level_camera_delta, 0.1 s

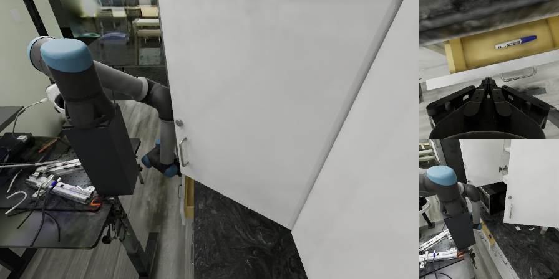R -201 1101 963, 30 95 -4, -17 1 -99, 1. Camera 1037, 0 64 77, 100 0 0

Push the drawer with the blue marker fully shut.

R512506498498496494499
